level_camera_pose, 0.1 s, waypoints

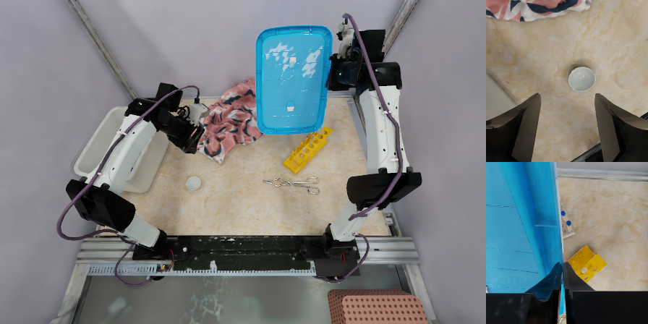R 265 508 571, -8 59 80, 100 4 7, 2. L -214 647 431, 29 91 31, 72 0 -70, 55. Camera 859, -3 87 48, 100 3 0
R566627393492559580600504507002 L447662358529591531572500430055

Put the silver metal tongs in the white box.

R566627393492559580600504508000 L464663355537587532561503421056
